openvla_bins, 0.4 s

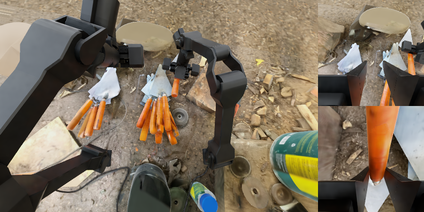R 108 -178 715, -4 30 95, -97 -22 3, 22. L -139 -158 425, -4 -30 95, 100 -3 3, 30. Camera 695, 4 -27 -96

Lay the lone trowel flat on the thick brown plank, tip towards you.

130 126 118 128 128 128 0 132 130 132 124 128 126 88
